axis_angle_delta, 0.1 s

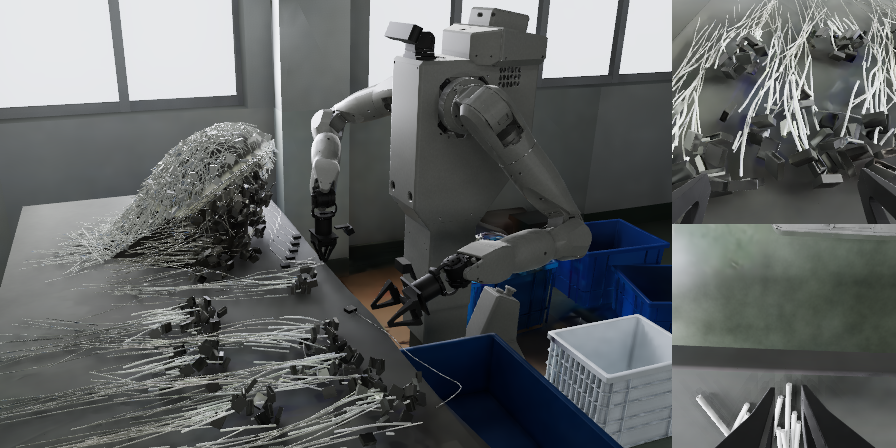R 321 -189 23, 0 0 -100, -4 100 0, 16. L 392 450 146, 93 2 -38, 1 -100 -2, 89. Camera 968 1699 872, -32 -88 -34, -94 34 0

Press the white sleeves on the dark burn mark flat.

right position: -0.1 0.1 -0.1; rotation: 0.29 0.47 0.83 0.3; gripper: 1.7
left position: 0.0 0.0 0.0
